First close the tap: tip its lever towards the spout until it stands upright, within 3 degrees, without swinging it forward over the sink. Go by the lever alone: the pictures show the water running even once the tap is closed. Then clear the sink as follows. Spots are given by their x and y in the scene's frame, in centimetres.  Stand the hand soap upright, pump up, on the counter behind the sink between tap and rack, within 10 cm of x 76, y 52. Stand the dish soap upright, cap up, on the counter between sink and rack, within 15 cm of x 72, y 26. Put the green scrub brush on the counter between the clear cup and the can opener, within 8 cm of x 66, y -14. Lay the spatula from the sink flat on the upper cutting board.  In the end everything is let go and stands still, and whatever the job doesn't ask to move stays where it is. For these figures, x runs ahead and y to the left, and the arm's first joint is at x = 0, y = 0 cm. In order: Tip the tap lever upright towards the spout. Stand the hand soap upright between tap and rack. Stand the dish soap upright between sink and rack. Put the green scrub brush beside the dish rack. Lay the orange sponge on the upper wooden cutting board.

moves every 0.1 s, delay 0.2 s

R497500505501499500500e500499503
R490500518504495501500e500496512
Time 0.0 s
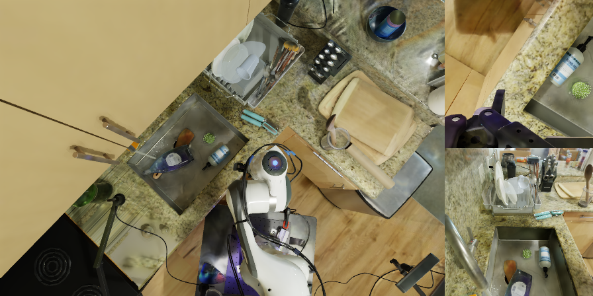C582 R533768263491600499401491514089e552687146

R478500537507489501500e499493526
R466502553510484502500e498491540
R454503565513481503500e497491550
R444504572515479504500e496494556
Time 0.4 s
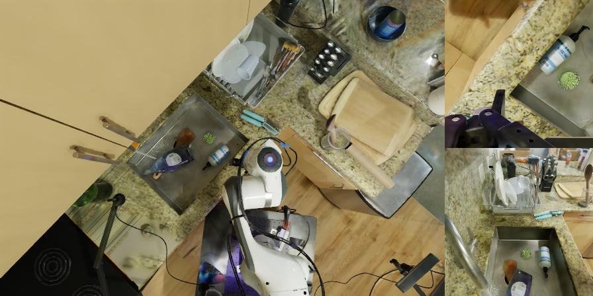C582 R527768273490599506401490502089e552685152

R434506573516477504500e493498561
R426508573518476505500e490503565
R422510569519477506500e488509564
R422511562519479507500e487514561
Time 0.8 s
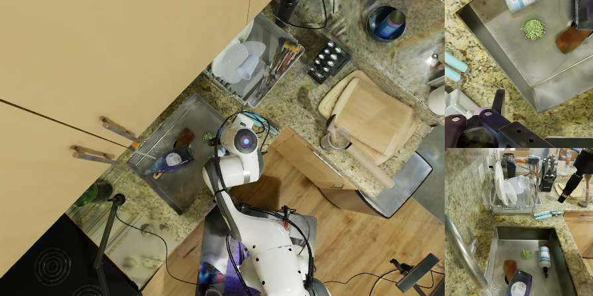C582 R501770301480595523406488467089e549684175

R425511553517481507500e485518558
R432511545516484506500e486521552
R442510536515487505500e487521544
R452509528513491505500e488520534
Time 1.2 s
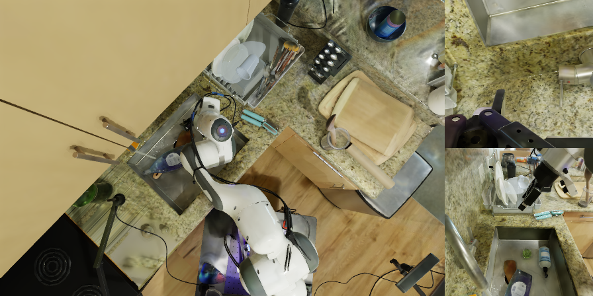C582 R469775325462584538422493438089e543689198

R466507519509494504500e491516524
R481502511505496502500e495509514
R494498505e499503504
R500498501
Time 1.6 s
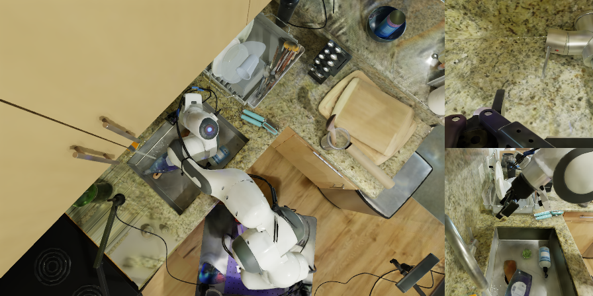C582 R451779334452575546430499428089e539697212

hold
hold
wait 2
R494507511500500501460
R489515521500499501460
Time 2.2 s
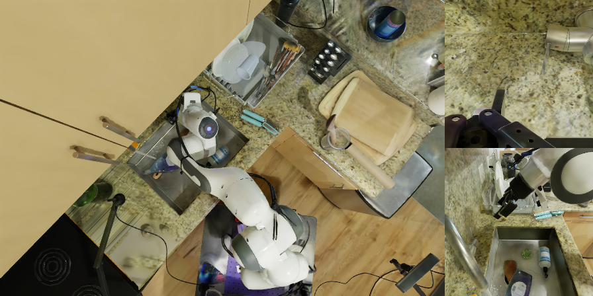C582 R451779335452575546431500428089e538698214

R486521530501498500460
R487521531501498500460
R486516528501499500460
R485518527500499500460
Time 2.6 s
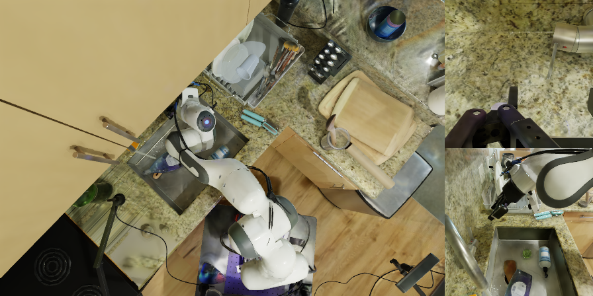C582 R447786343451574545432500426063e536704221

R486519528500499500460
R486519528500498500460
R486519527500498500469
R484519526500499500478
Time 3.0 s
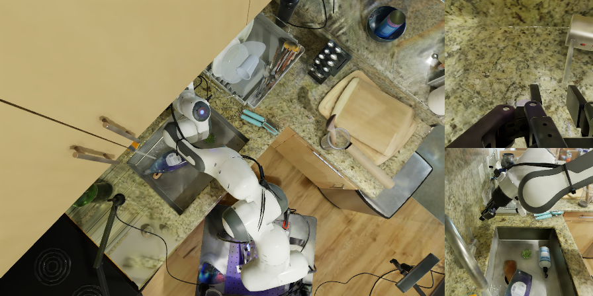C582 R441793353449574544434500425026e531716230

R482520524500499500487
R480520522
R488512514
R487506501
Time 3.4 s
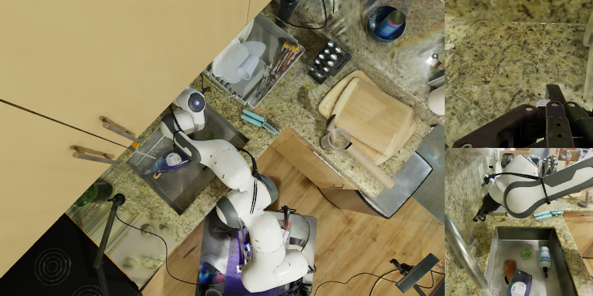C582 R434802362448574543435499424000e526729237

R486502491
R483504489
R489504492
R494502494
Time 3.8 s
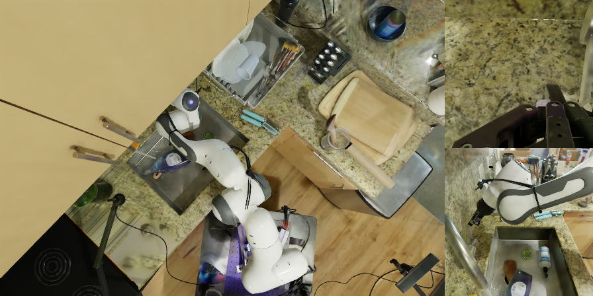C582 R428804362448574543436499423000e522735238

R495501492
R493500491
R494501492
R495502494
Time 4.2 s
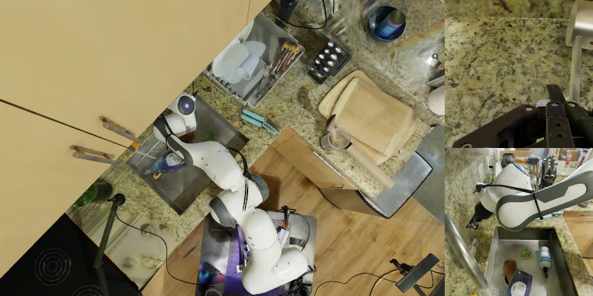C582 R425805359448574543435499424000e520734237

R496501494
R495501493
R497501495
R499501497
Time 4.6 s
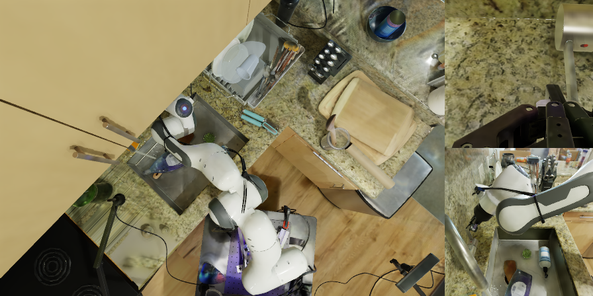C582 R423805357448574543435499424000e520733236

hold
hold
hold
R513492501
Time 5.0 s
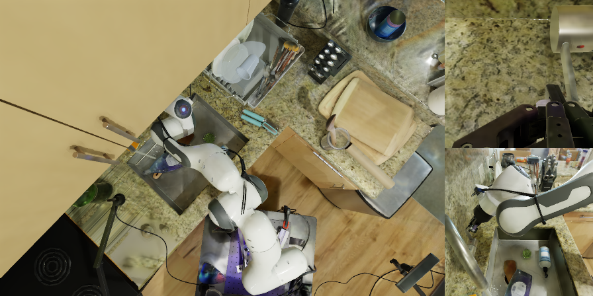C582 R422805356448574543435499424000e520732236

R525483503
R533475495500499498500
R529475483499497497500
R523489473498494493514
R523501473498491490512
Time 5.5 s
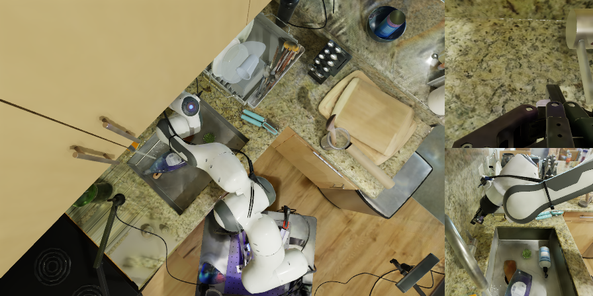C582 R432798356450575543436501423000e525724234

R523513475497490487522
R520514476498489487513
R518516475497488486523
R519518477498488486515
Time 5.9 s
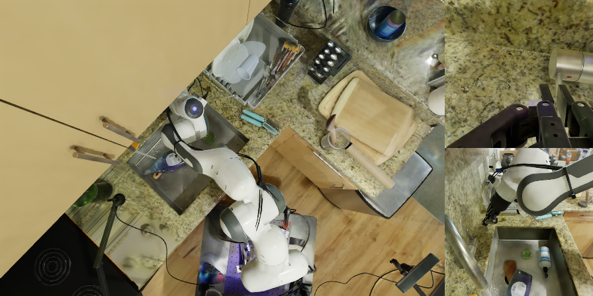C582 R441799345457583534447507415017e530714228

R518520477497488485523
R516520478498489485518
R516519478497489485519
R517520479498488486510
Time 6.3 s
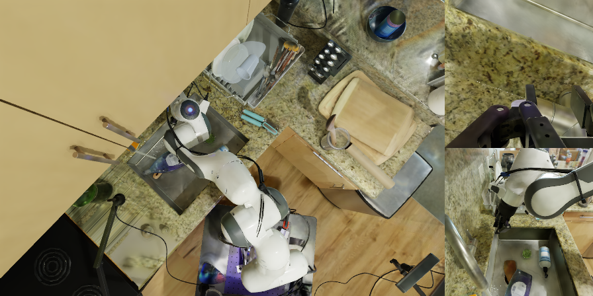C582 R449807335470592524466513407043e531710226

R517520479497488487517
R517520479498489488509
R516520478497488488513
R516520478497488488506
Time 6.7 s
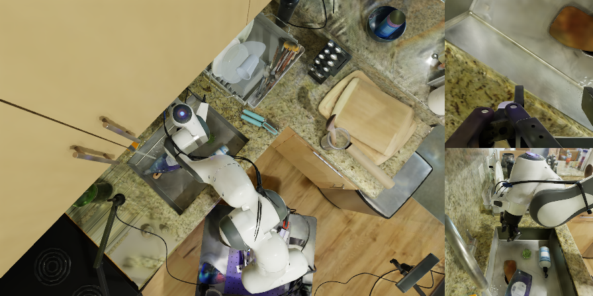C582 R456815325485597517485515402061e529709224

R516519478497489488510
R516519479498489489505
R516519478497488489508
R517520479497488489500
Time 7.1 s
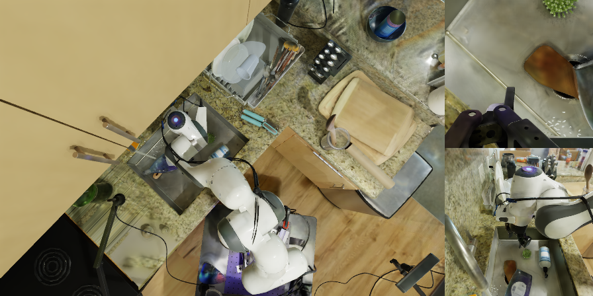C582 R463824316500599512505512401074e528709223

R517520479497488490507
R516520479497488490500
R517520479497489490500
R516518479497489490500
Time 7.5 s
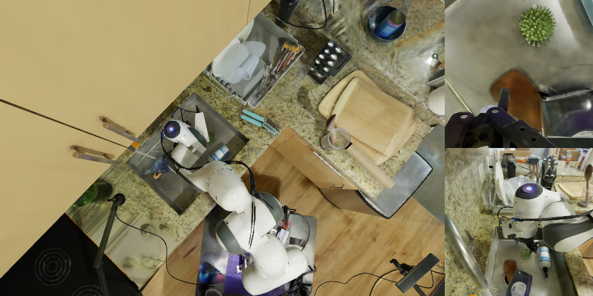C582 R470833306514599508524505403082e526708221

R515520478497488490500
R516520479497488490500
R516520480497488491505
R515521480496489491505
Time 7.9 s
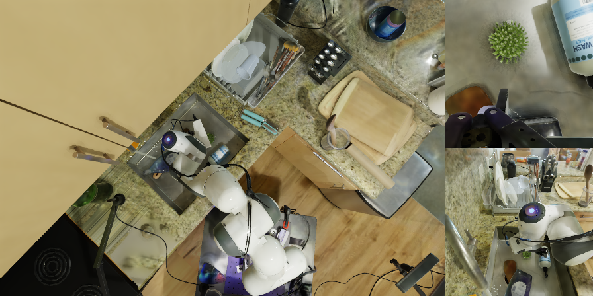C582 R477841297527596507540495409083e525708220

R509512489498494495500
R507510491498494495500
R509510491498493495500
R511514487498493494500
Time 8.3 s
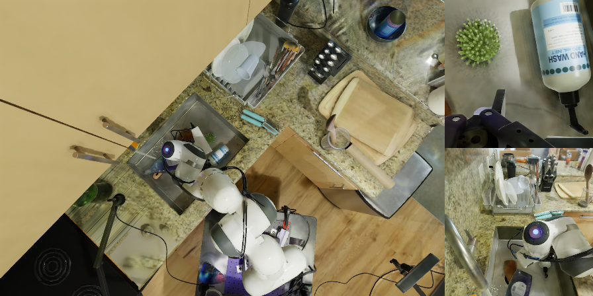C582 R482847289536593507551487415088e522709220

R504509494499496497500
R503505497500497498500
R504505496499497498500
R505507493499496497500
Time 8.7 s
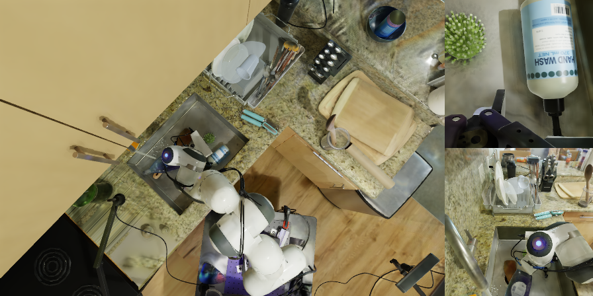C582 R486851285541591508557481420088e521710220

R503506496499497498500
R503505497499497498500
R503505497499497498500
R503505497500498498500
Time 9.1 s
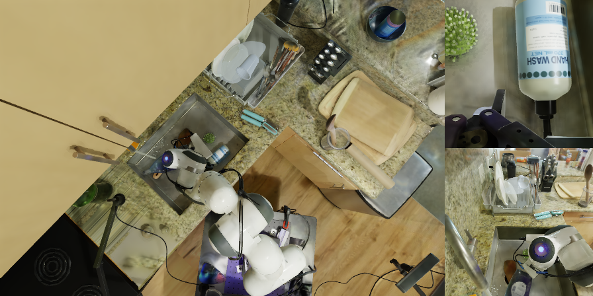C582 R488853283544589508560478423088e520710220

R502505497500498498500
R502503499
hold
R499500502
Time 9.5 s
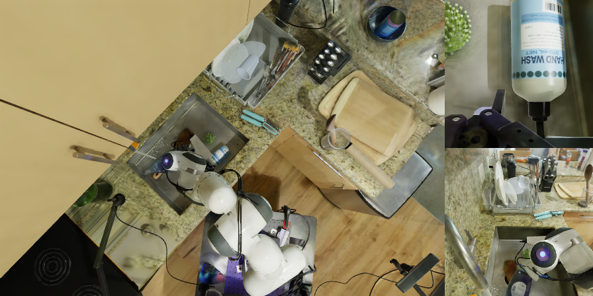C582 R489855281546588509561476425088e520711220

R499500502
R499500502
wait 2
R505512504500498500500
R511523508500497500500
R509520507
R507516505
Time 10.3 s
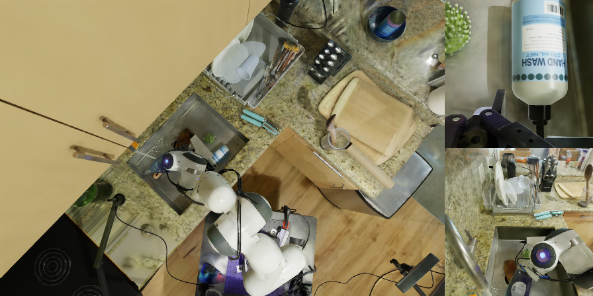C582 R490857282546588510563475426088e519712221

R506512503
R509517503500499500500
R505513503
R503507503
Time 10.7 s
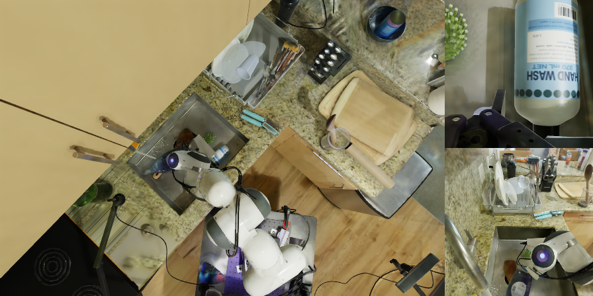C582 R494865284546588510564475427088e519716224

R503506501
R505509501
R503509501
R502506502
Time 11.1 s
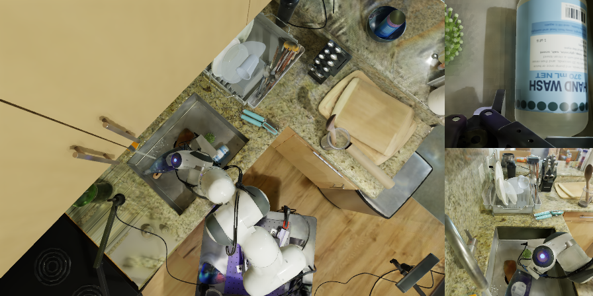C582 R496869285546588511564475427088e518718226

R503506501
R503507502
R502506501
R500503501
